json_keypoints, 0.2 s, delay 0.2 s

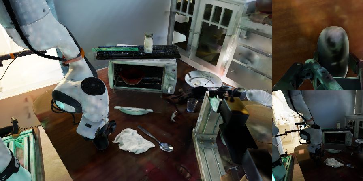R 341 65 23, 1 24 -97, 100 -3 1, 56. Camera 256 -481 678, 34 72 -60, 91 -42 0
{"arm": {"points": [339.8, 35.5, 139.5, 303.1, 65.9, 22.9, 379.5, 63.9, 23.4]}}

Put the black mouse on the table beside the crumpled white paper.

{"arm": {"points": [337.8, 34.8, 139.0, 289.7, 65.5, 22.7, 387.0, 63.1, 22.6]}}
